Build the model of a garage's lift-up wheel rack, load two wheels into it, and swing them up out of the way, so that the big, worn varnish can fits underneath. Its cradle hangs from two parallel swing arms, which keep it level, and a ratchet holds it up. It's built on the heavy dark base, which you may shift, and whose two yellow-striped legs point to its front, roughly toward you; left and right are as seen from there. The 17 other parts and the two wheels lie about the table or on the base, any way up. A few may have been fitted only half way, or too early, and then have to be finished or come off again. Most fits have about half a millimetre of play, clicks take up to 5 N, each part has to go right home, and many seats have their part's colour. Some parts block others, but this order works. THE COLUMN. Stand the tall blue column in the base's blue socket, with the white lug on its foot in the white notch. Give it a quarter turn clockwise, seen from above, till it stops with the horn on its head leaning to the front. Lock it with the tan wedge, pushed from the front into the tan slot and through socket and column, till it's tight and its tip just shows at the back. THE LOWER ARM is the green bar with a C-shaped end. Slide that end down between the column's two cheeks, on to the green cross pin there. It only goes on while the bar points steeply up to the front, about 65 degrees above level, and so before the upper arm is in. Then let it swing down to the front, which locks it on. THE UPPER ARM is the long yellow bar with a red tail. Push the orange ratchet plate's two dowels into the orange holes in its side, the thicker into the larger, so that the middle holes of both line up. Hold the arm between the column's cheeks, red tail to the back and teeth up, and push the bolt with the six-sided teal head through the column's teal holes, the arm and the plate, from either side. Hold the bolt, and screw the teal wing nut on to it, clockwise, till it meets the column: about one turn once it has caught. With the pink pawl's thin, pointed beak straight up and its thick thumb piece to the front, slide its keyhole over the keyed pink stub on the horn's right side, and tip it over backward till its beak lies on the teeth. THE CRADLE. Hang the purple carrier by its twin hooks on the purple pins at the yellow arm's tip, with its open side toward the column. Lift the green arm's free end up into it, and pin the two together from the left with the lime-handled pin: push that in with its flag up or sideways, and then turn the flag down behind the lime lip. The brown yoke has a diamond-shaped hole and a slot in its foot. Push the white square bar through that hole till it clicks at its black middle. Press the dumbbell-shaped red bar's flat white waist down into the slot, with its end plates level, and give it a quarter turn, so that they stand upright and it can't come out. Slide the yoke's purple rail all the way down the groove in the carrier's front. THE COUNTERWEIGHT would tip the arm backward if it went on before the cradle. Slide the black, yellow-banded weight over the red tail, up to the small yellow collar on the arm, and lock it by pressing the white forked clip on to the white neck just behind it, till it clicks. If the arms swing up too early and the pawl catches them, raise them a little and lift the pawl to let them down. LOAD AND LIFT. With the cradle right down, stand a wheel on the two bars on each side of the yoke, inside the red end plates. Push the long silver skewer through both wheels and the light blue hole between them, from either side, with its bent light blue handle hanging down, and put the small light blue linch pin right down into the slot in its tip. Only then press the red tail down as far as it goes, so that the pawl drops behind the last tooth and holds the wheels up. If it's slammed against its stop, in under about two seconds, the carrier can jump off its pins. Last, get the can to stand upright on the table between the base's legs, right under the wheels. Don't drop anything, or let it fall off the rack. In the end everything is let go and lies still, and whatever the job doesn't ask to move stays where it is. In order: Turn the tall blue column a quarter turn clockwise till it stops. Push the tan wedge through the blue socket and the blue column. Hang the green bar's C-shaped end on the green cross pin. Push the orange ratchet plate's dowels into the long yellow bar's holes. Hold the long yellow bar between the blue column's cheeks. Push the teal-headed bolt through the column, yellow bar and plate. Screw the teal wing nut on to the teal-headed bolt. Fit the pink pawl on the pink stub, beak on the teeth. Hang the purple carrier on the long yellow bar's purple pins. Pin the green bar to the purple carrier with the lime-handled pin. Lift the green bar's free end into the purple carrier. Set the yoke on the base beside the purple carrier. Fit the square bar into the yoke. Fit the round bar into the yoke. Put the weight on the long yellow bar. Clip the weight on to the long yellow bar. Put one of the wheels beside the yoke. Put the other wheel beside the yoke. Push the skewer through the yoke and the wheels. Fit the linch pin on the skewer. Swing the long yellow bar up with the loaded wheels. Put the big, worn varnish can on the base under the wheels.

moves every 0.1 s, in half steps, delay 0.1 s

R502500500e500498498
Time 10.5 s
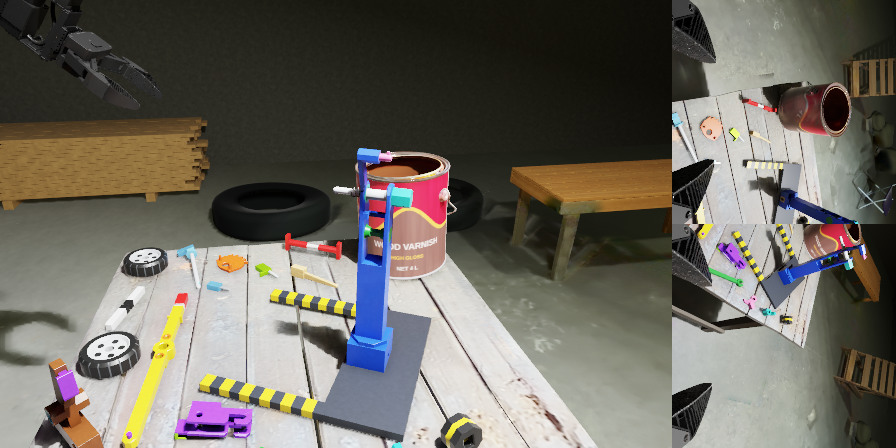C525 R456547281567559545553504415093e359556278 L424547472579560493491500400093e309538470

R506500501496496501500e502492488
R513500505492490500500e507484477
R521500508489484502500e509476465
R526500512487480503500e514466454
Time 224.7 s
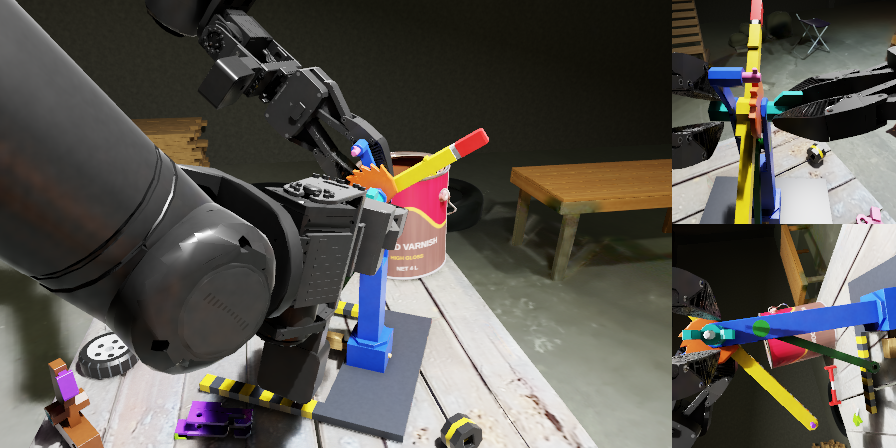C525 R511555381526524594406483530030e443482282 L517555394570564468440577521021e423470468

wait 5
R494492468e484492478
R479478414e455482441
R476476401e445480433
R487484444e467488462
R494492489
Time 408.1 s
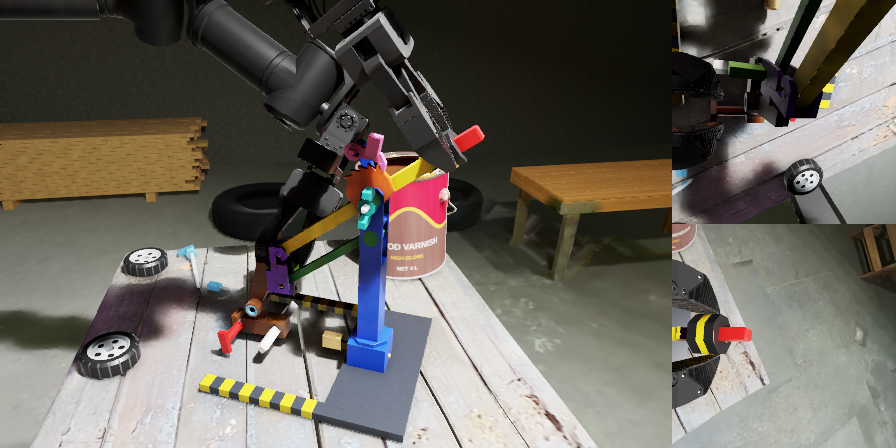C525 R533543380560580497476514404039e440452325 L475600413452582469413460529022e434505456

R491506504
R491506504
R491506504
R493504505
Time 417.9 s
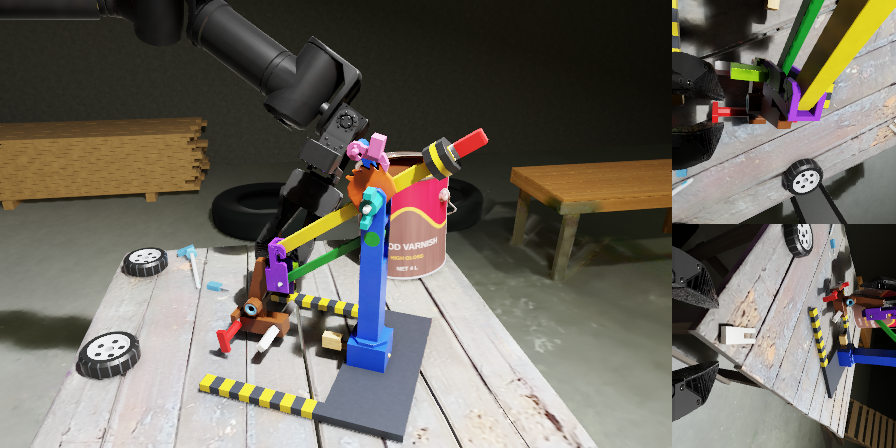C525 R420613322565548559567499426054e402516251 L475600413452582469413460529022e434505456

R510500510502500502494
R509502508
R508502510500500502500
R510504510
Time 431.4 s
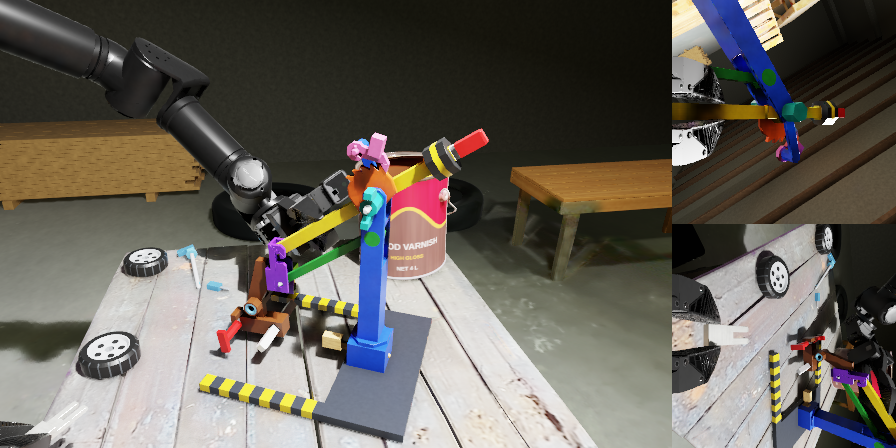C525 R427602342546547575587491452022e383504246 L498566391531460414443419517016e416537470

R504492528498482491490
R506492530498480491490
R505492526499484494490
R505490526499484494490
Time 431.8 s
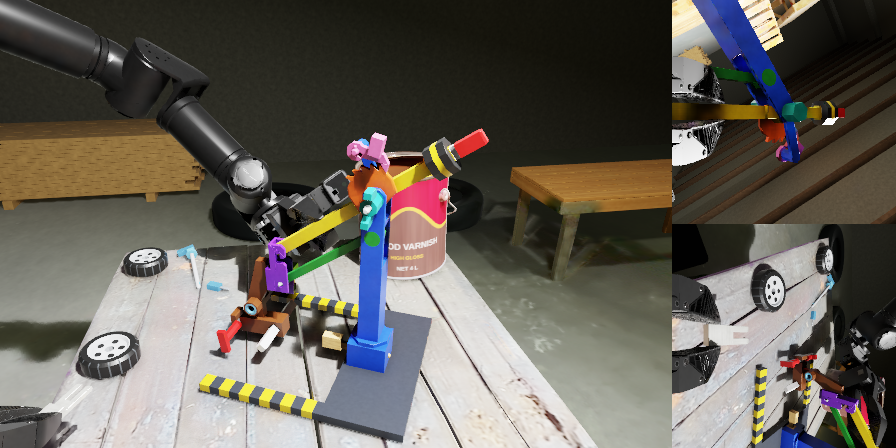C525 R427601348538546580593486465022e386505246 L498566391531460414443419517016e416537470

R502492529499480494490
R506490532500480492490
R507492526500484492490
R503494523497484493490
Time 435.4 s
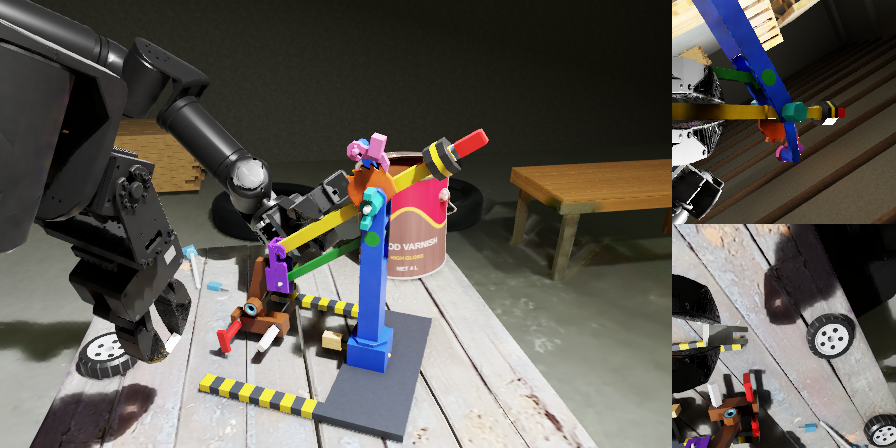C525 R454591363500592540537463585022e429493263 L498566391531460414443419517016e416537470

R531488496490492488490
R547460498484494478490
R567430500478494469490
R571408511479492465490
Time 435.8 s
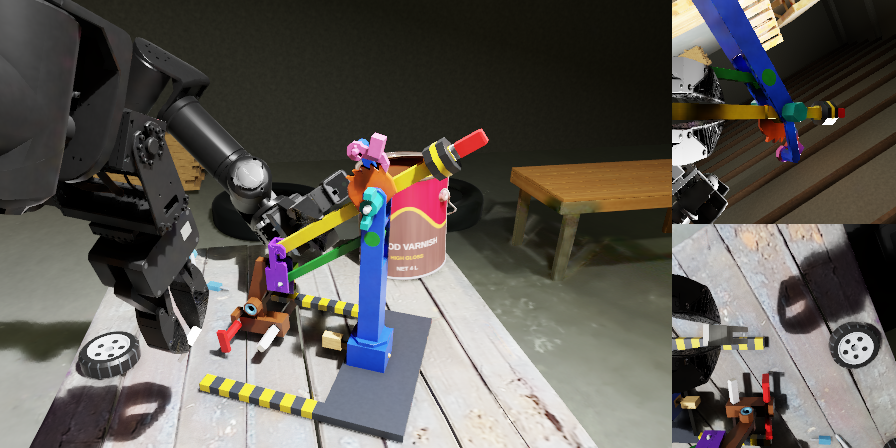C525 R462586362509595530529468590022e432489267 L498566391531460414443419517016e416537470

R570410509477494464490
R570410509477494464490
R570410509477492464490
R572410507477492462490
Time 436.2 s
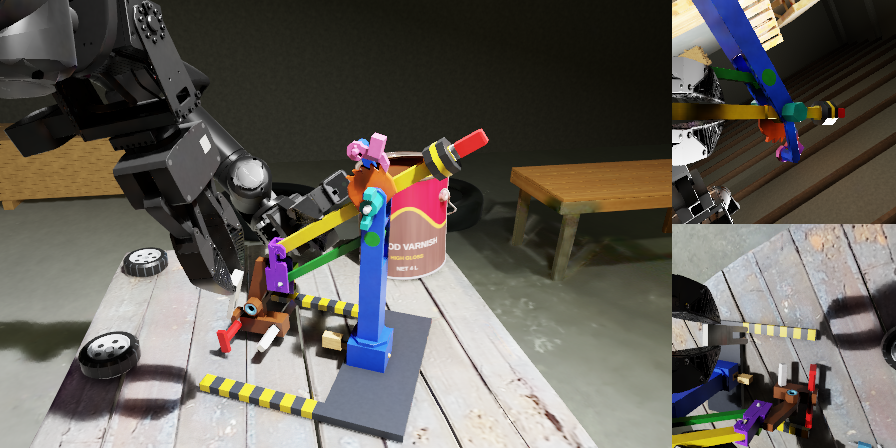C525 R475569363531594515518479596022e436478274 L498566391531460414443419517016e416537470

R573410505477494462490
R549398510483500466490
R529384518489504465490
R515378524489502465490
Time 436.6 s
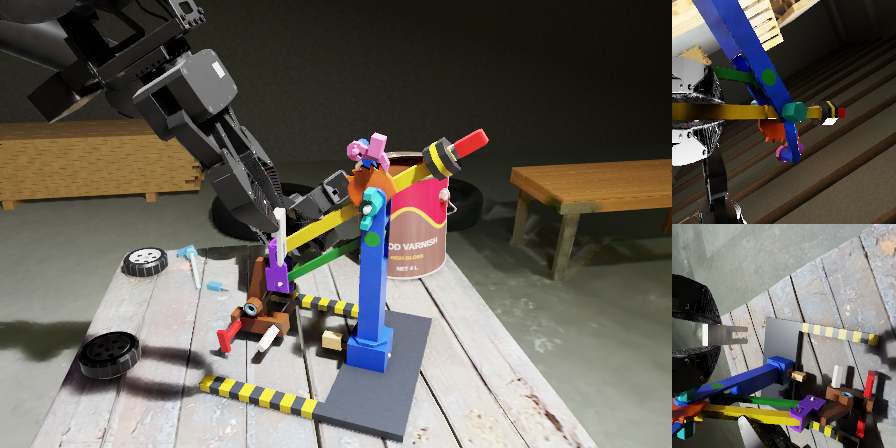C525 R486554364550587503513489599022e438469282 L498566391531460414443419517016e416537470

R512380523489502465490
R513378523489502465490
R512378523489502465490
R507422514494502478490e494476521 Le500498502
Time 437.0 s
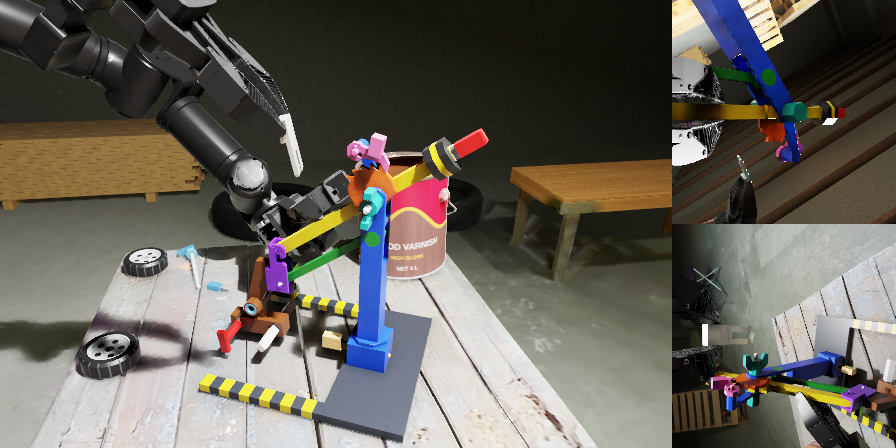C525 R489528368570571494513495599022e436457290 L498566391531460414443419517016e416537470

R505470507500500492490e506510499 Le500498502
Re514526491 Le500500502
Re514524491 Le500500502
Re514524493 Le500500502
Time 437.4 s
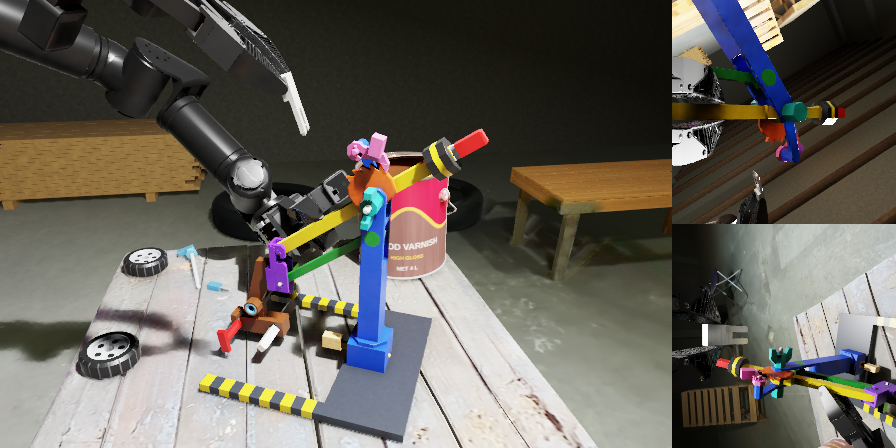C525 R489521370575566493513496599022e436456292 L498566391531460414443419517016e416536470

Re512524492 Le500500502
R507452506497502485490
R505452505495502487490e506498511 Le500500502
R503470507498500491490e511514504 Le500500502
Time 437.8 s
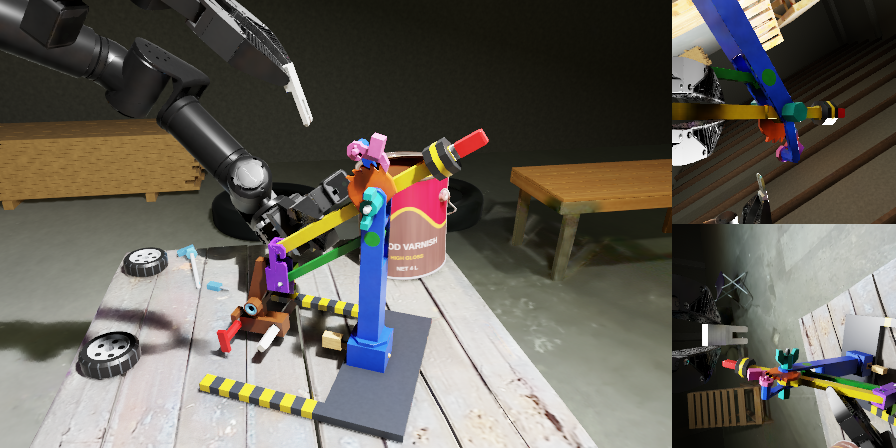C525 R490517370578563492514496599022e438458292 L498566391531460414443419517016e416536470

Re517530495 Le500500502
Re518532494 Le500500502
Re516532493 Le500500502
Re516532493 Le500500502
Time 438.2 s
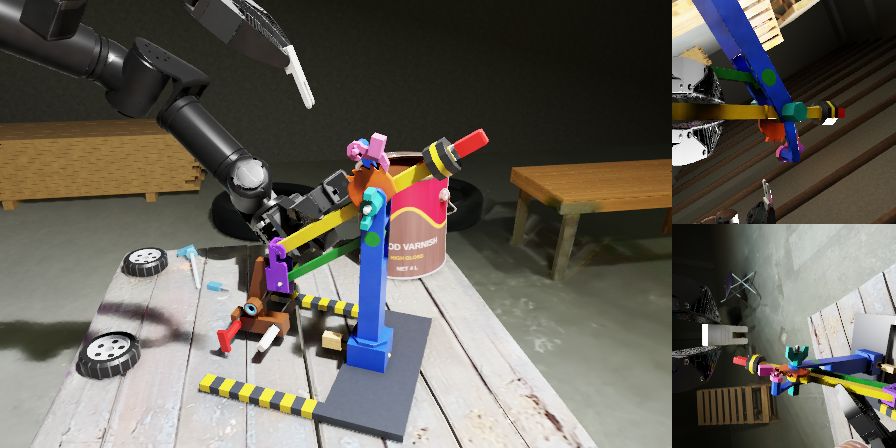C525 R490515370579561491513497599022e439460293 L498566391531460414443419517016e416536470

Re515532495 Le500500502
Re515532495 Le500500502
Re515534495 Le500498502
Re515534497 Le500498502
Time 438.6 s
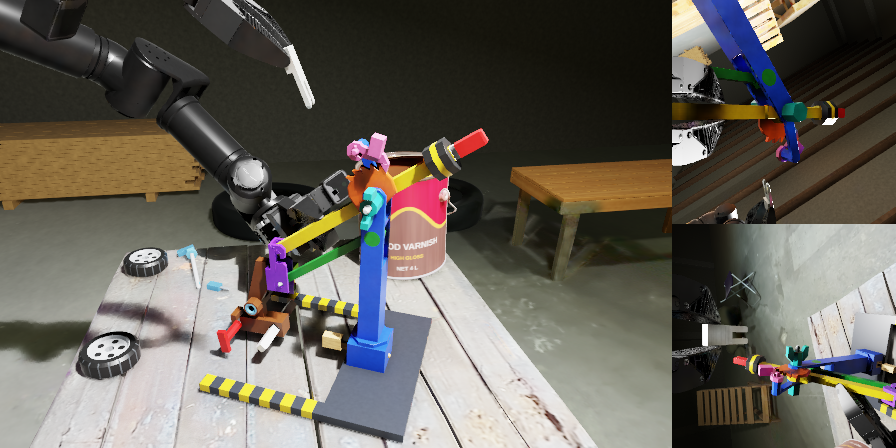C525 R490515370579561491514497599022e442465292 L498566391531460414443419517016e416537470

Re515534497 Le500500502
Re515534497 Le500498502
Re513534499 Le500498502
Re513534499 Le500500502
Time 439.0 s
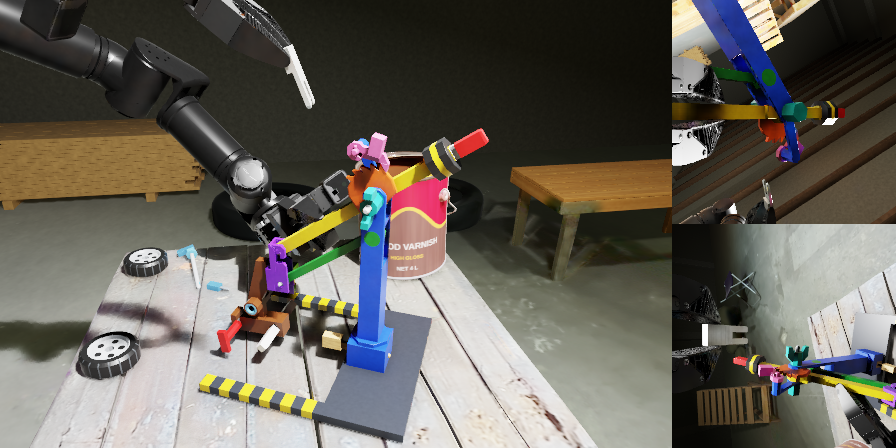C525 R490515370579561491514497599022e444470291 L498566391531460414443419517016e416537470

hold
hold
hold
hold
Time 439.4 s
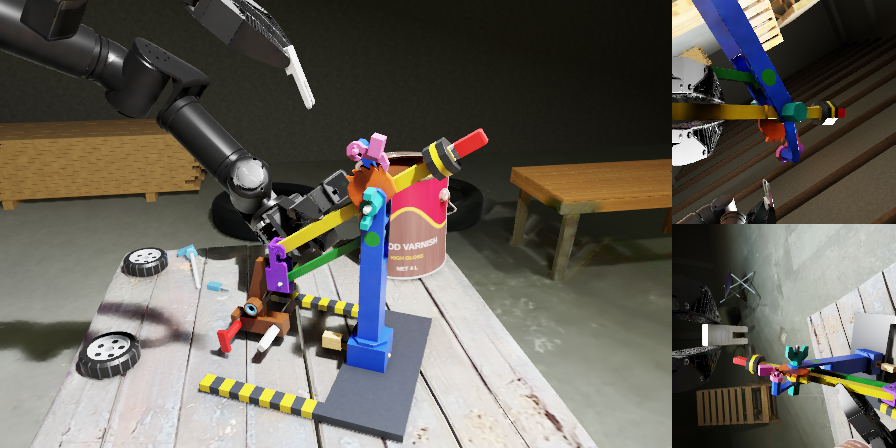C525 R490515370579561491514496599022e445473291 L498566391531460414443419517016e416537470

hold
hold
hold
hold
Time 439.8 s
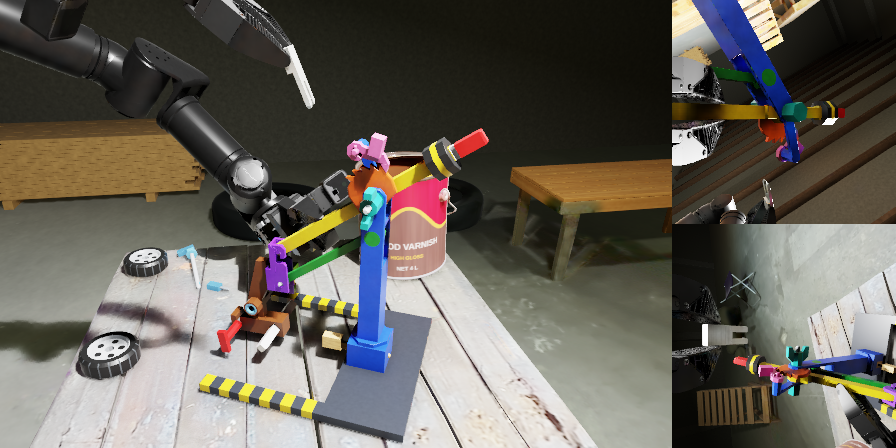C525 R490515370579561491514496599022e445474291 L498566391531460414443419517016e416537470

hold
R509504504500502498490
R521506508499504496490
R526512512497504495490e501472527
R526512512497504495490e496462528
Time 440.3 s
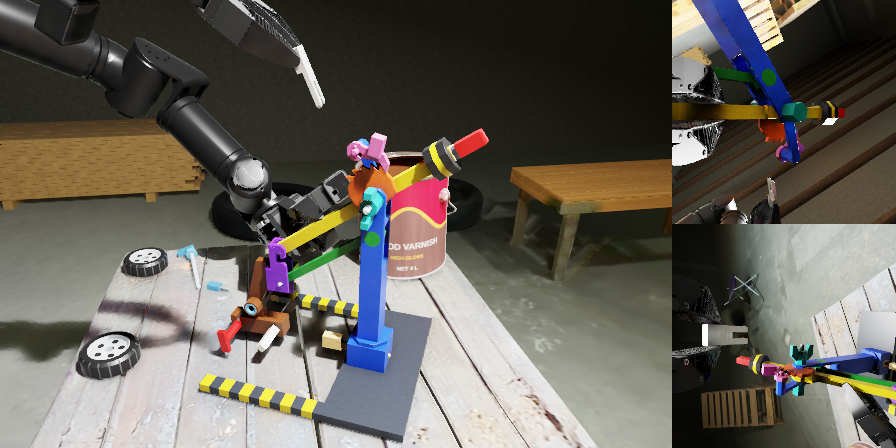C525 R493516371580559490515496599022e446474293 L498566391531460414443419517016e416537470

R527504510497506493490
R527506510497506493490
R526508512497504495490e497470532
R522510511499504496490e491462531
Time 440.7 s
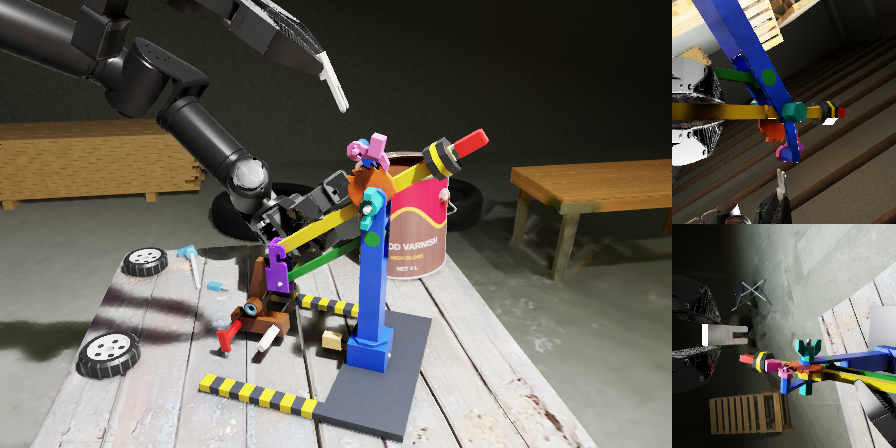C525 R498518374582556486519497598022e446469299 L498566391531460414443419517016e416537470

R525500507497504493490
R525504507497504493490
R526506512497504493490e496472538
R526510514497504495490e493466543
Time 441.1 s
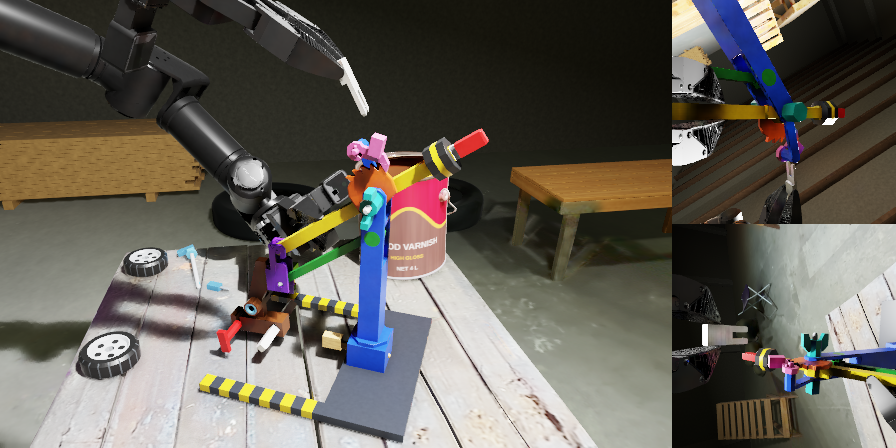C525 R503519376583553484521497598022e446465304 L498566391531460414443419517016e416537470

R527504510495506493490
R529504508497506493490
R527508510499504496490e496484538
R525510509499504496490e494480538
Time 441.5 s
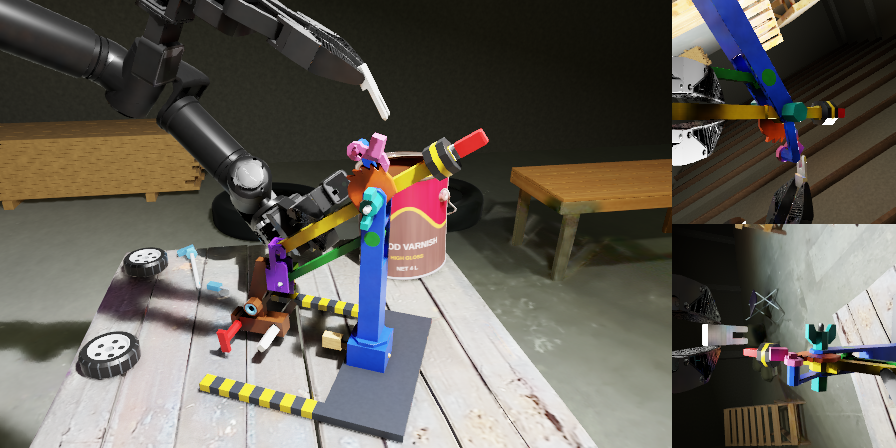C525 R508520378585549480524498597022e446462311 L498566391531460414443419517016e416537470

R521500506497504493490
R521502506497504495490
R519504508499504496490
R516508510
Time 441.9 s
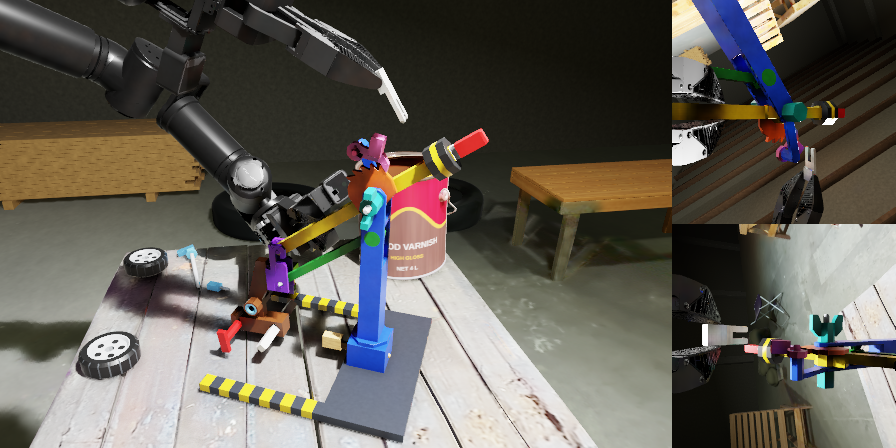C525 R513521379585547477527497596022e445460317 L498566391531460414443419517016e416537470

R513508507498502498490e497494526
R513506505e495492525
R511500504497502495490
R512498502
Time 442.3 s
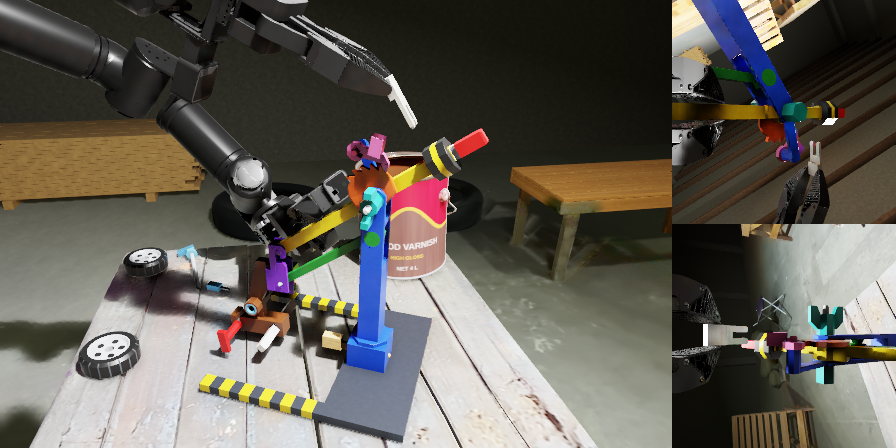C525 R515523381586545476528498596022e445460322 L498566391531460414443419517016e416537470

R509502506
R509504504500502498490
R507504506
R507504504498502498490
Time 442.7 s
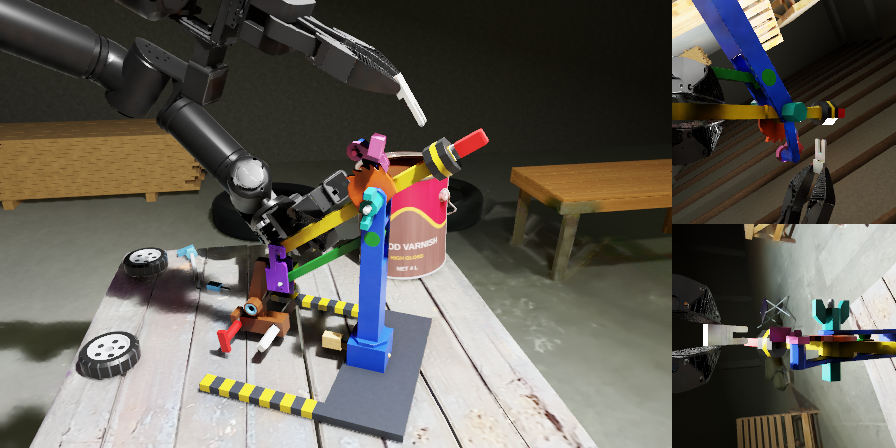C525 R518523381586544474530497595022e446460324 L498566391531460414443419517016e416537470

R507504504
R505504503
R504502503
R504502503
